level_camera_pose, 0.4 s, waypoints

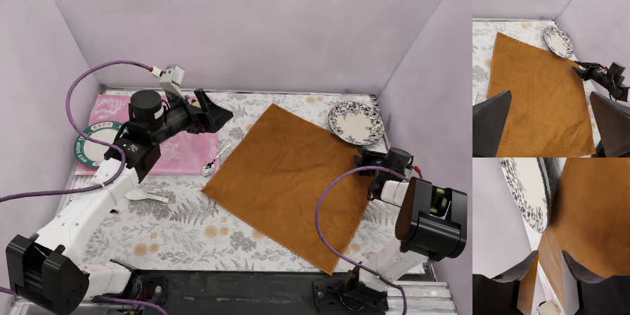R 441 817 525, 17 53 83, -11 85 -52, 27. L -39 552 471, 69 14 71, 63 -58 -51, 93. Camera 878, 2 85 52, 100 -2 0
R610704381517553583489585448027 L490638368569514571563442449093

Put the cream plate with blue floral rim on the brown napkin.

R613700384519549585489587452026
